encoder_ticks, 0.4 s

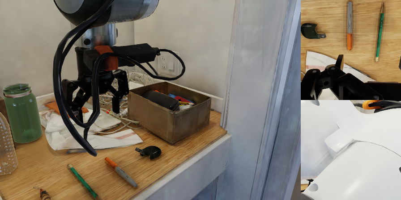R joints 19 15 -11 -123 3 139 15, 569 89 163, 1 3 -100, 12 99 3, 89. Camera 141 387 424, 62 -69 -39, -74 -67 0
2268,2223,1922,651,2080,3629,2219,89

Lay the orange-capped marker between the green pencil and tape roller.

2276,2197,1913,637,2054,3609,2244,89
